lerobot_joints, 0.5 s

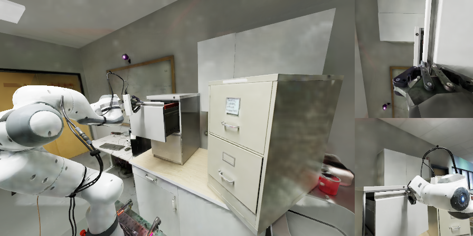R joints 14 -40 16 -139 -96 146 18, 485 202 641, 99 -15 2, 2 0 -100, 12. Camera -176 -552 734, 81 54 -23, 54 -84 -5
{"j1.pos": 13.7, "j2.pos": -40.0, "j3.pos": 15.9, "j4.pos": -138.6, "j5.pos": -96.0, "j6.pos": 145.5, "j7.pos": 18.2, "grip.pos": 14}

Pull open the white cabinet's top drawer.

{"j1.pos": 18.1, "j2.pos": -51.7, "j3.pos": 18.5, "j4.pos": -146.8, "j5.pos": -87.4, "j6.pos": 142.1, "j7.pos": 12.8, "grip.pos": 0}
